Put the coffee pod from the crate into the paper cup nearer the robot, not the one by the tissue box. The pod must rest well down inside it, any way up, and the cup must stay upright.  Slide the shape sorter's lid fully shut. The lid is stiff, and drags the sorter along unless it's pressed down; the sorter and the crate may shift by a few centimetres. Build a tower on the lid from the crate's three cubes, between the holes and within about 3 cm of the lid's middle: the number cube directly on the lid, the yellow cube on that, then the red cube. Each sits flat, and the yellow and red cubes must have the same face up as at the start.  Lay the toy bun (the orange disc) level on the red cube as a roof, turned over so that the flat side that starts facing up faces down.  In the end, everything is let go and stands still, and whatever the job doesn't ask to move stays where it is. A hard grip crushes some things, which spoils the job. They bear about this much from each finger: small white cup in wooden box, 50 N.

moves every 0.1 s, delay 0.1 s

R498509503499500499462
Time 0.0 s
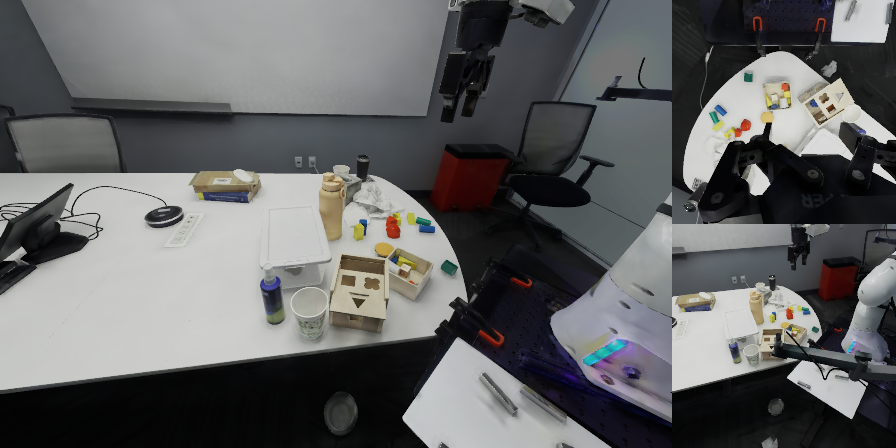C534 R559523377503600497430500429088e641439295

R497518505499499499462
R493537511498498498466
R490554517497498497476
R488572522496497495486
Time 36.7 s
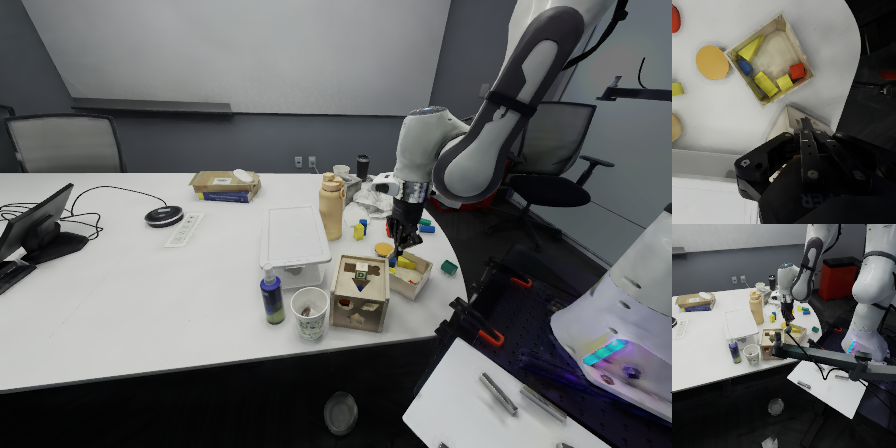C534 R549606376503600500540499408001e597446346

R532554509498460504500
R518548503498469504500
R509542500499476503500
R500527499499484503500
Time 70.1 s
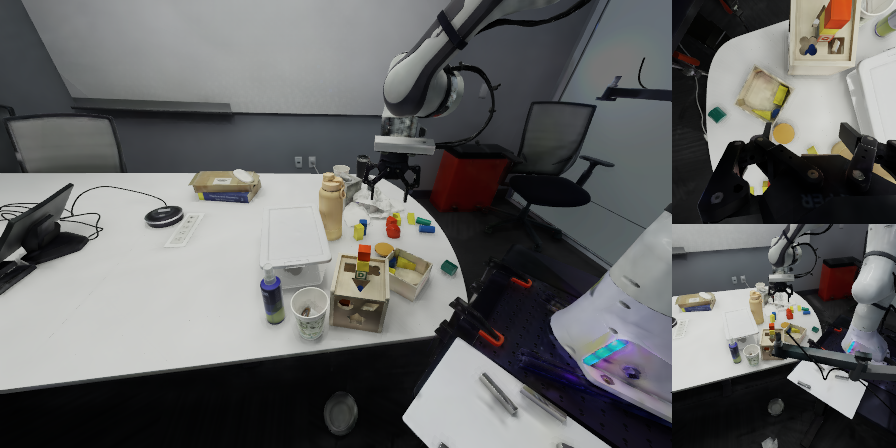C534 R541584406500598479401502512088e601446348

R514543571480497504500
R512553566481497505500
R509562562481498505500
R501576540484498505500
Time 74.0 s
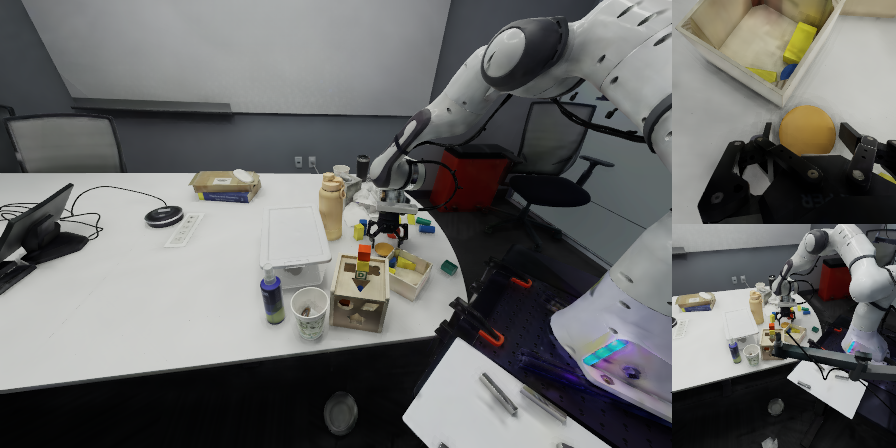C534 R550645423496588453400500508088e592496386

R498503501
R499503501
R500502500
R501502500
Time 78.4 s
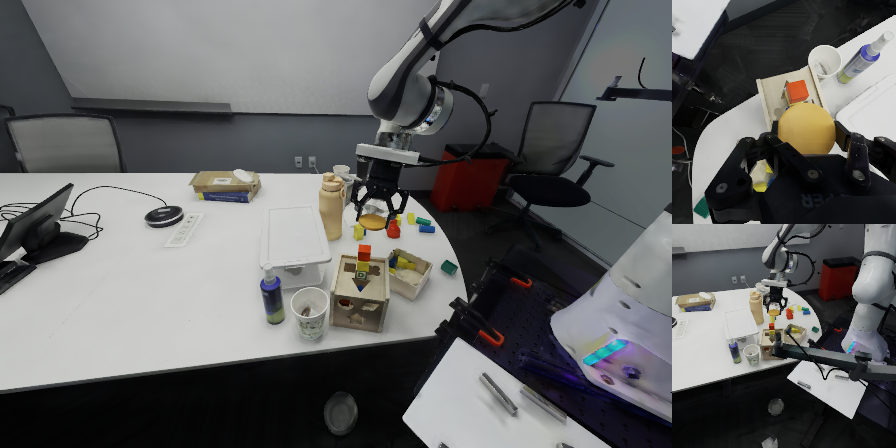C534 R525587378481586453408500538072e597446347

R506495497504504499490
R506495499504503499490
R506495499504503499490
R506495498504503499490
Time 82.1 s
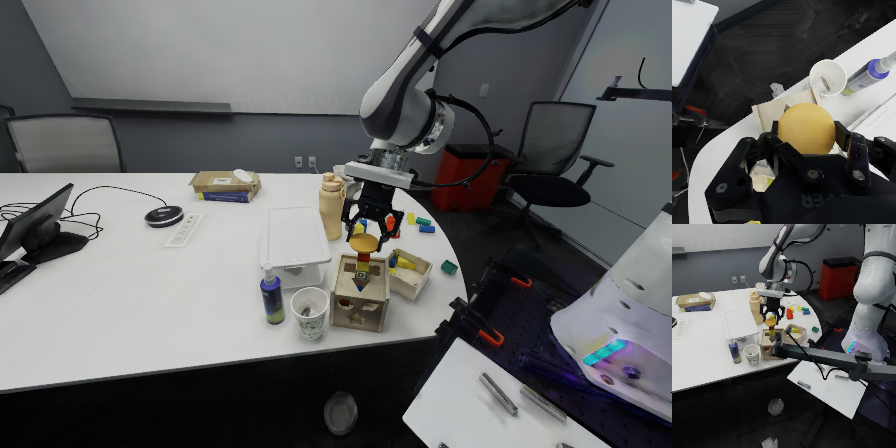C534 R519592363480588457409500542072e595446343

R503501499500500499517
R503501499500500499517
R502501499500500499517
R501499501500500500509
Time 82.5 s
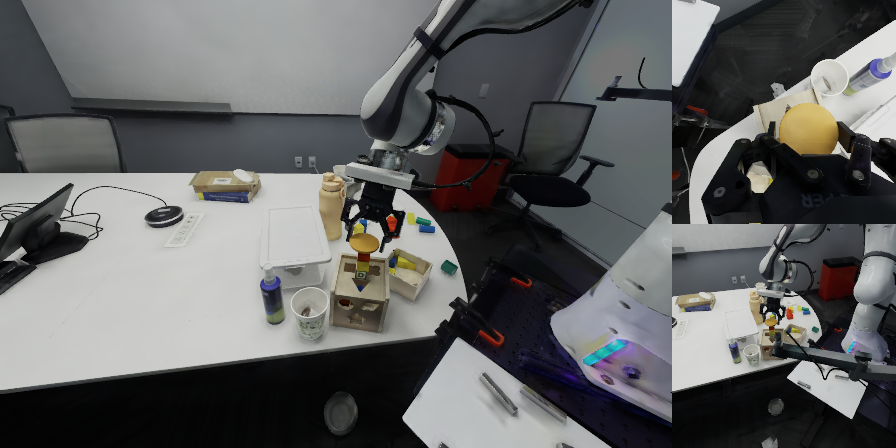C534 R520592362481588457409501542084e595446343

R497497503
R496496503
R496496503
R496496503
R497497502
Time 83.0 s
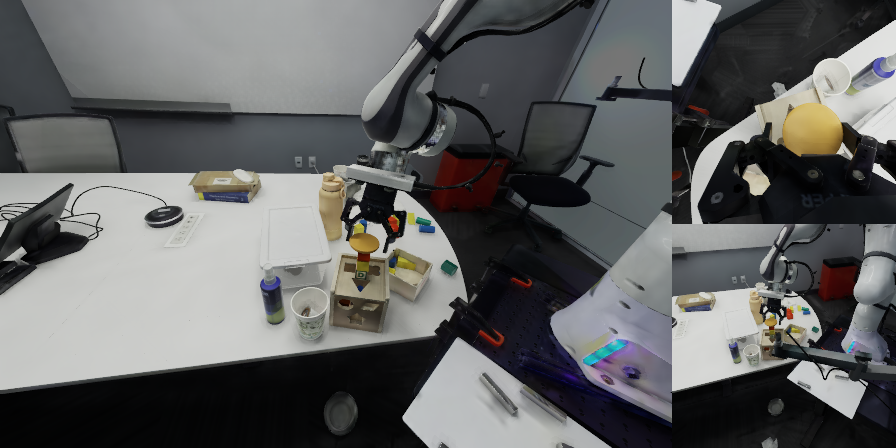C534 R521593362481588457409501542088e595446343

R498498501
hold
R501497501494500502500
R501496501488500505500
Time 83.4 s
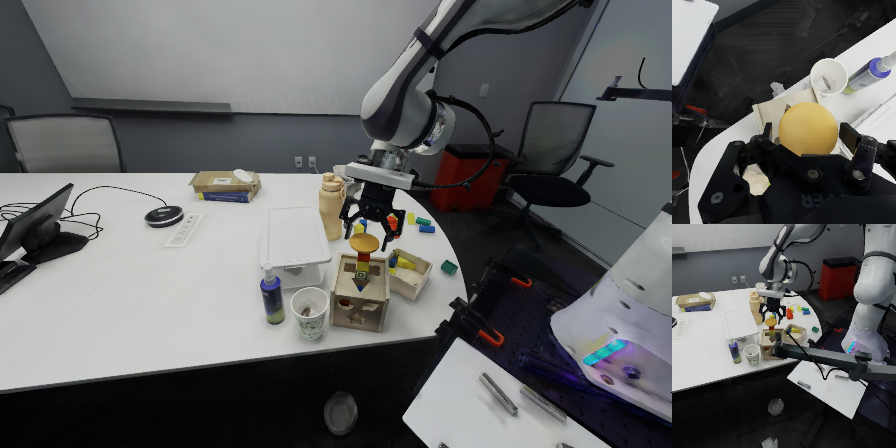C534 R520592363480588457409500542088e595446343

R501494503481500509500
R500495506476500511500
R498498508473500513500
R496501507471501513500
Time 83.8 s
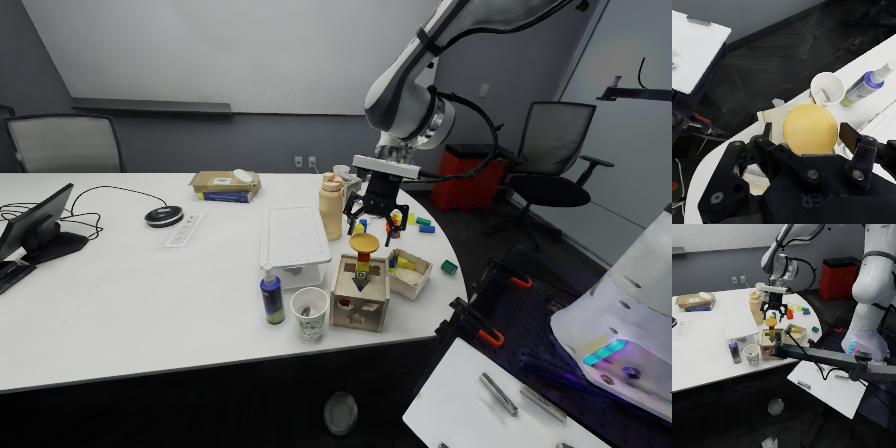C534 R522588363475579444409500541088e596447348

R494504505470501514500
R492506504470501514500
R492507503470500514500
R491507504470500514500
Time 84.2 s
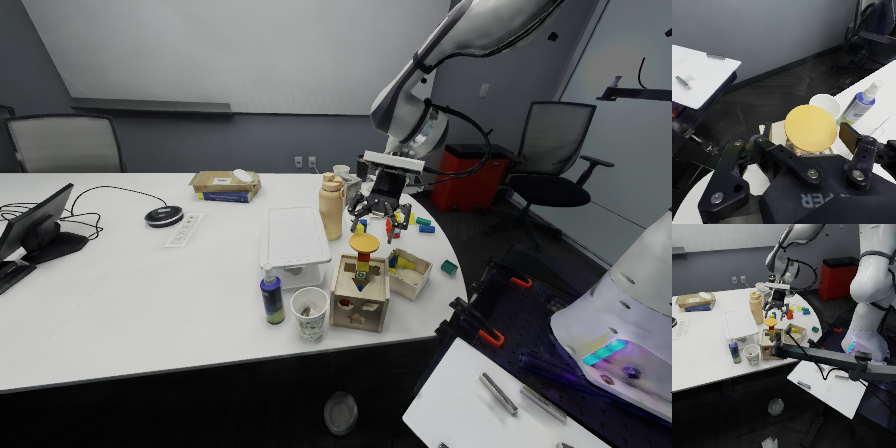C534 R522587364466556425409500541088e597455361

R491507504470501514500
R491508504470501514500
R492508504470501514500
R493508505470501514500
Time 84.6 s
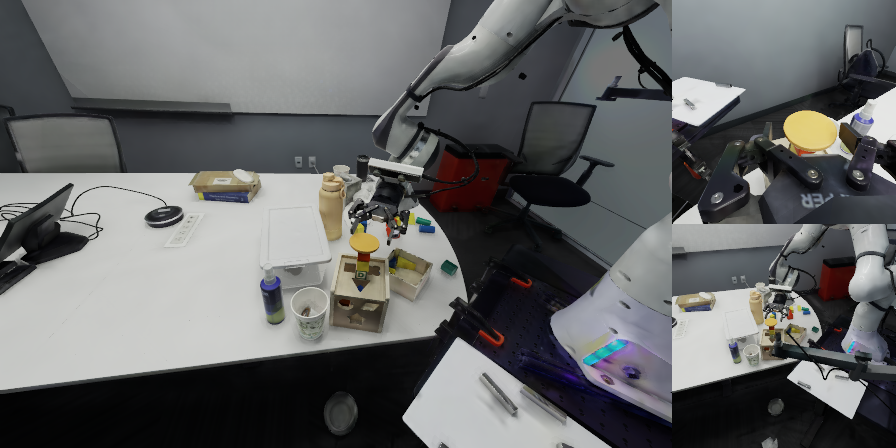C534 R522587364461528412409500541088e598469375

R493508505473501512500
R493508505475501511500
R493506504482501508500
R492505504489501505500
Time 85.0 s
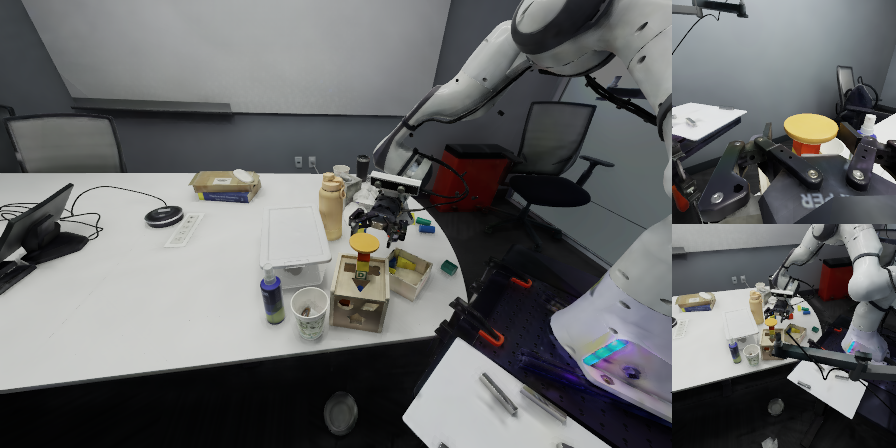C534 R522588365459501409409500541088e599485385

R493503503494501503500
R494500502496501502500
R495498501497501501500
R496499501
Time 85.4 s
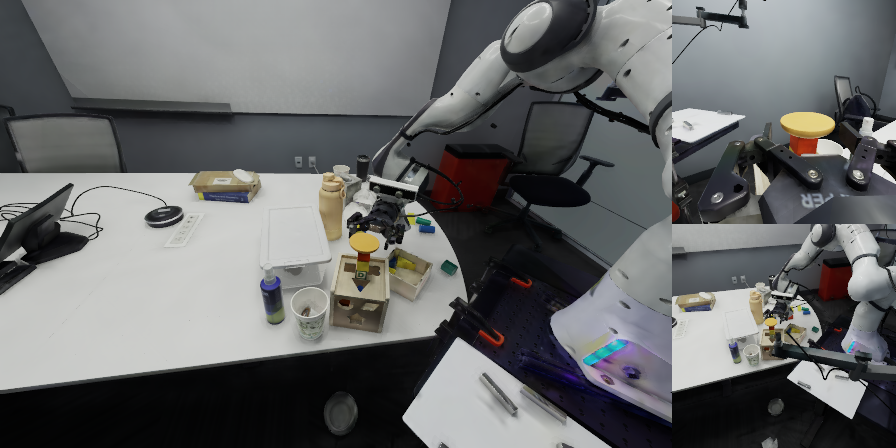C534 R521589365459495409409500541088e599491387

R498501500
R499502500
R500502500
hold
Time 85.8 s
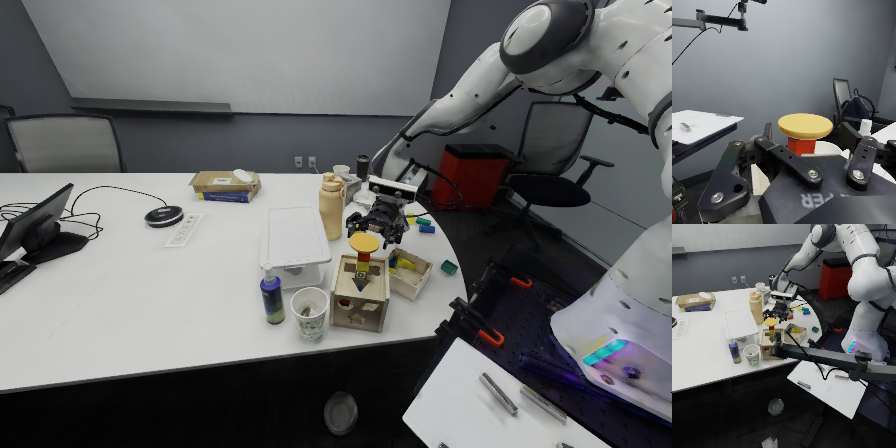C534 R521588365458493409409499542088e599492388

hold
hold
hold
hold
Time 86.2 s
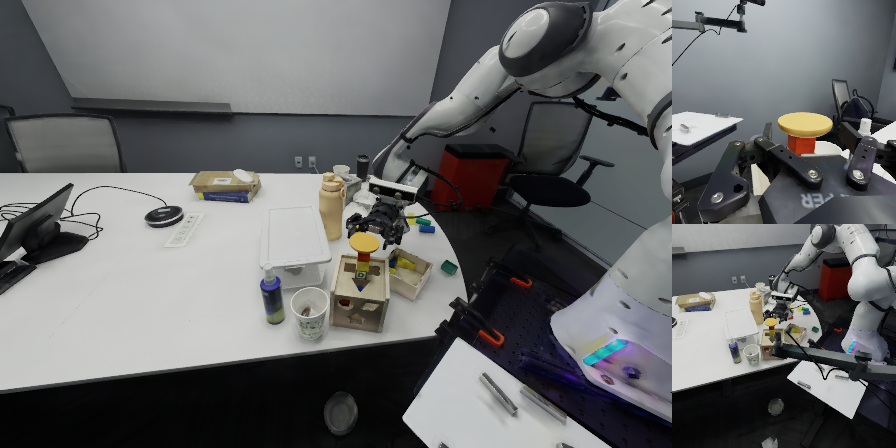C534 R520589365458492410409500542088e600493388

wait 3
R499498496
R498497493
R496496489
R495495487
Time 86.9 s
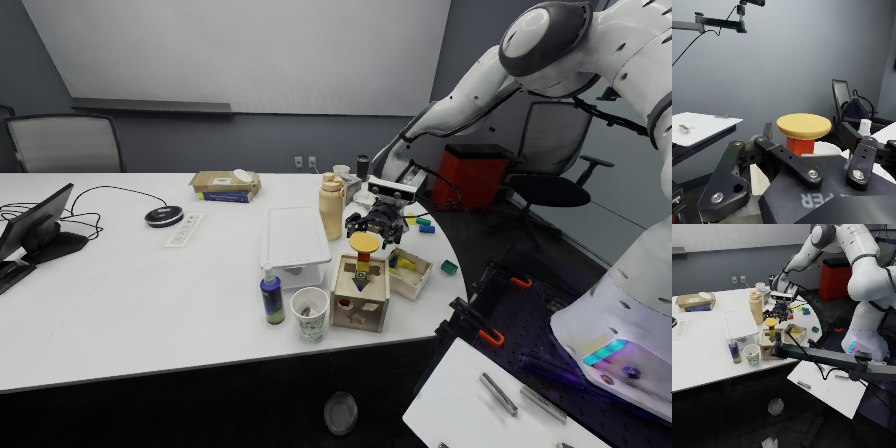C534 R520588365458492410409500542088e599493388

R497497488
R499498491
R500500494
R501500495
